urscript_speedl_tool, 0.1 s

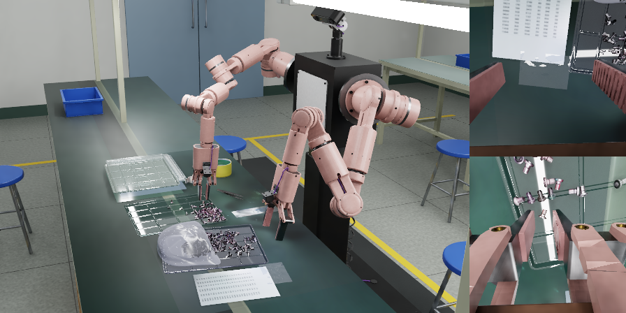R -112 805 1801, -7 100 2, -97 -7 -23, 19. L 102 716 1346, -23 97 -10, -34 2 94, 81. Camera 837, 0 34 94, 100 0 0

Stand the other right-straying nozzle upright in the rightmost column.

speedl(in_tool([0.000, -0.004, 0.010, 0.00, 0.00, 0.00]), a=5) # right
rq_move(196) # right
speedl(in_tool([0.003, 0.001, -0.002, 0.00, 0.00, 0.00]), a=5) # left
rq_move(0) # left
